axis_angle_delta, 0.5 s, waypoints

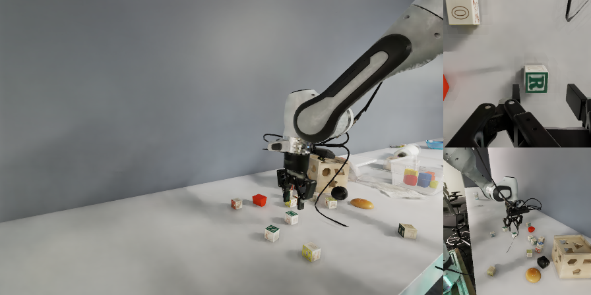R 462 -12 69, 0 0 -100, -97 24 0, 55. Camera 142 590 372, 73 -66 -19, -67 -74 1

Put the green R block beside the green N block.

position: 0.2 -0.1 -4.9; rotation: 0.01 -0.01 1.00 0.5; gripper: 6.2
